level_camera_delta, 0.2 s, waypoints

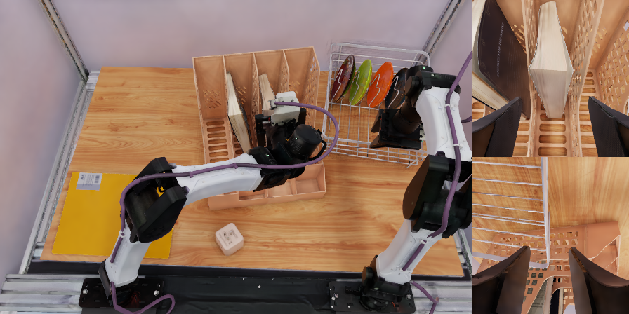R 359 796 538, 3 99 15, -20 16 -97, 42. L 92 755 560, -12 18 98, 99 -7 13, 65. Camera 961, -1 86 52, 100 1 0

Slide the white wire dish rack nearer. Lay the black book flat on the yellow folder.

R505543508501499500499 L495501541500501497501
